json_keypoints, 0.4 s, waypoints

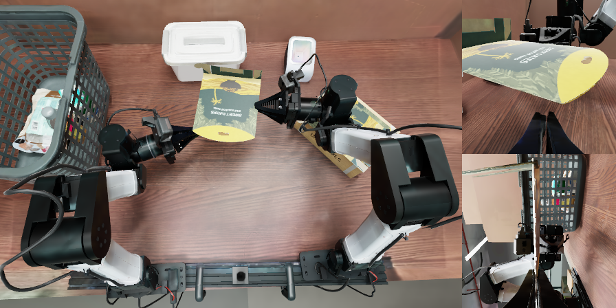R 381 -68 204, 14 99 -1, -3 0 -100, 1. L 338 93 173, 28 -96 -1, -96 -28 3, 0. Camera 60 29 792, 33 -3 -94, -8 -100 0
{"right": {"points": [364.2, -186.5, 204.4, 380.9, -67.6, 214.5, 380.4, -67.7, 193.2]}, "left": {"points": [304.4, 208.2, 173.8, 328.2, 90.2, 173.3, 347.4, 95.8, 172.8]}}

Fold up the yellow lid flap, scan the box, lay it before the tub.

{"right": {"points": [364.3, -186.5, 204.6, 381.0, -67.6, 214.0, 380.5, -67.7, 194.0]}, "left": {"points": [269.3, 175.4, 193.9, 292.8, 57.3, 193.4, 312.0, 62.8, 193.0]}}
